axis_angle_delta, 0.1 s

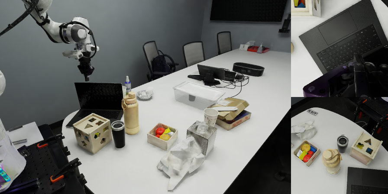R 478 364 306, -8 -3 -100, -27 96 -1, 0. Camera 116 -632 675, 57 69 -45, 76 -65 -2

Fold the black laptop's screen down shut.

position: 3.0 3.7 -0.1; rotation: 0.40 -0.92 -0.03 2.3
